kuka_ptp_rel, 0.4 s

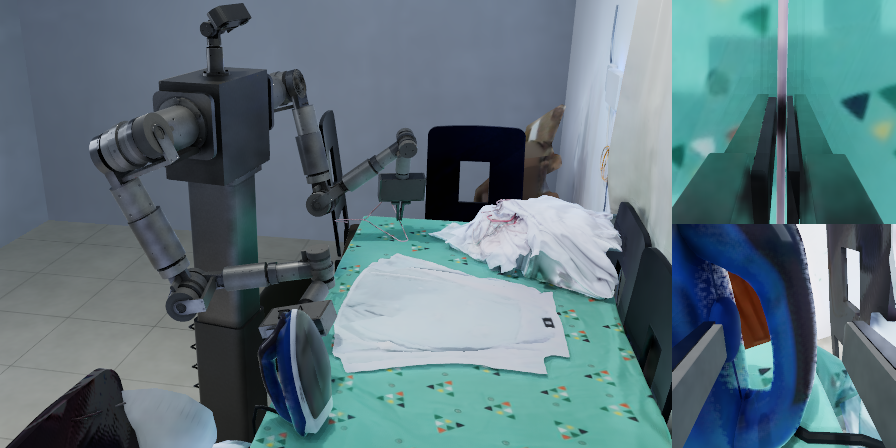R joints 113 -98 -106 -74 -88 105 100, 391 -483 118, 6 -99 -8, -95 -4 -30, 45. L joints -106 -95 82 -113 26 129 -92, 353 566 60, -10 22 -97, 91 41 0, 3. Camera 959 -1671 875, -33 88 -34, 94 35 0

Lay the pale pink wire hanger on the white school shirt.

R: PTP_REL {A1 0.77, A2 0.67, A3 -1.83, A4 0.14, A5 1.34, A6 1.64, A7 -0.35}
R: GRIP(44.0)
L: PTP_REL {A1 -0.39, A2 -0.89, A3 -0.84, A4 0.24, A5 1.52, A6 -0.54, A7 1.45}
L: GRIP(0.0)
